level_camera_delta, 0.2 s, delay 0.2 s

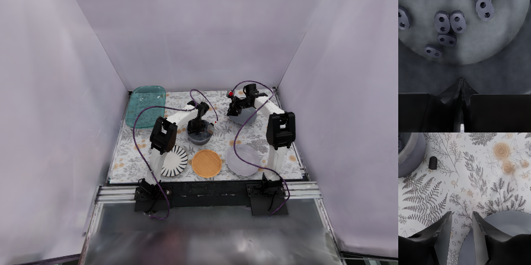R 163 826 642, -79 57 21, 27 2 96, 27. L -73 898 534, -3 100 -2, -9 -3 -100, 0. Camera 941, -2 86 51, 100 2 0

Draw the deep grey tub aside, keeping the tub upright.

R500500500500500500499 L463501506501499505500
